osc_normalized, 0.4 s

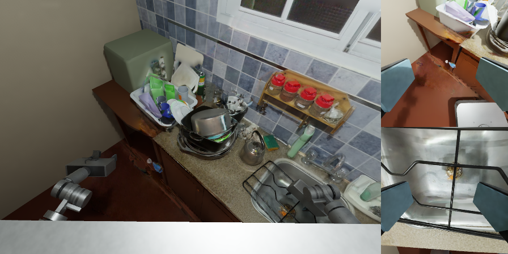R 360 -506 245, 21 -8 -97, -76 -64 -11, 82. L 482 394 424, 75 0 -66, -1 -100 0, 82. Base. Camera 72 0 1144, 64 1 -77, 1 -100 0

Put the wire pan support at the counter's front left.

[-0.071, -0.029, -0.044, 0.015, 0.039, -0.074, -1.00, 0.000, 0.000, 0.000, 0.000, 0.000, 0.000, -1.00, 0.000, 0.000, 0.000]
